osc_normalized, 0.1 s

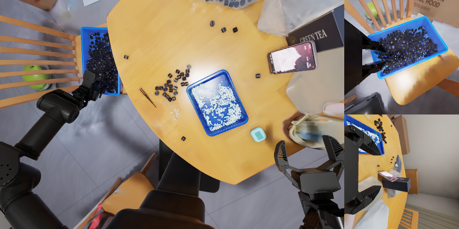R 366 -338 199, 92 25 -31, 26 -97 -1, 94. L 418 486 -194, 21 12 -97, -42 -89 -20, 29. Camera 501 -91 695, -23 19 -96, 4 -98 -20

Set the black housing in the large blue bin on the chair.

done
